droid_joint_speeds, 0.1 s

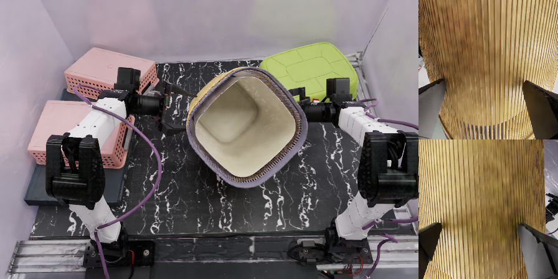R joints -2 96 60 -17 -61 83, 358 -149 184, 31 86 -40, -74 -5 -67, 92. L joints -7 98 72 -30 61 -78, 346 95 219, 16 -90 -41, 70 -19 69, 92. Camera -193 23 952, 52 2 -85, -1 -100 -3

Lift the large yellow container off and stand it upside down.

[0.06, 0.47, 0.28, 0.83, 0.02, 0.02, 0.00, 0.03, 0.35, 0.21, 0.60, 0.01, 0.15, 0.00]
